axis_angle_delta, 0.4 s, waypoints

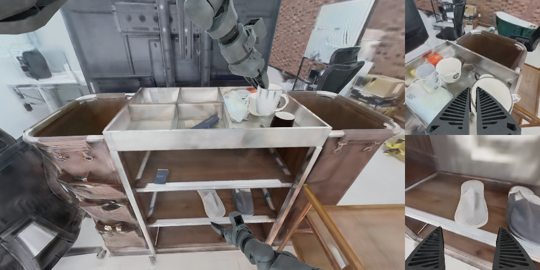R 500 -92 -92, 73 27 -62, 35 -94 0, 118. L 619 -200 554, 38 -61 -70, -80 -59 8, 12. Base. Camera 51 19 745, 83 -1 -56, -1 -100 0

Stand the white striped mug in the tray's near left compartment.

right position: 0.0 0.0 0.0; rotation: -0.01 -0.98 0.20 0.1; gripper: 12.0
left position: 0.5 4.6 3.2; rotation: 0.02 -0.01 1.00 7.2; gripper: 0.0
base: 0.0 0.0 0.0
